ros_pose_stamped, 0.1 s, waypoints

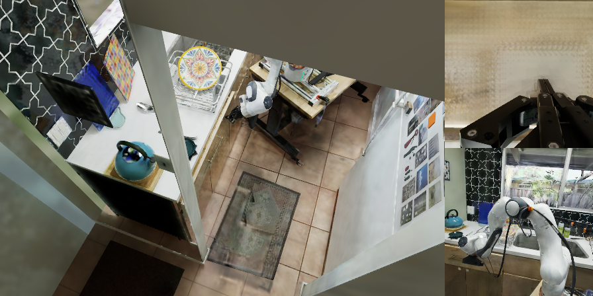R 624 -4 159, 29 -61 -73, 89 45 -2, 0. Camera 1392 833 1693, -34 -39 -86, -75 66 -1
pose: {position: {x: 0.6244, y: -0.0038, z: 0.1594}, orientation: {x: 0.486, y: 0.794, z: -0.200, w: 0.305}}
gripper: {position: 0.0005}

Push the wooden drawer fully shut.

pose: {position: {x: 0.6360, y: -0.0172, z: 0.1544}, orientation: {x: 0.479, y: 0.801, z: -0.189, w: 0.305}}
gripper: {position: 0.0000}
